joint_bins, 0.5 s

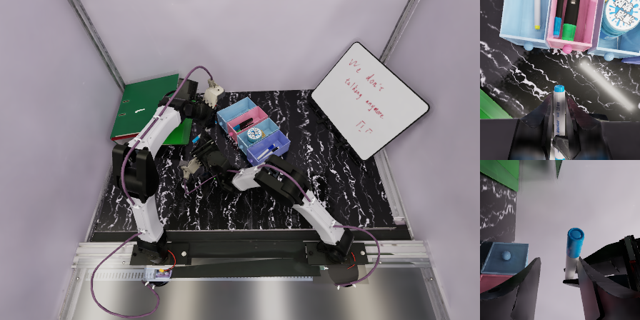R joints 57 138 83 54 22 -98, 420 163 130, 82 57 -1, -8 14 99, 40. L joints -16 111 98 -38 21 23, 459 127 164, 47 -51 -72, -73 -68 1, 11. Camera -193 -18 955, 52 4 -85, 0 -100 -4

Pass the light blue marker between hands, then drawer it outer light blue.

135 84 71 127 149 162 120 126 136 138 129 127 126 0
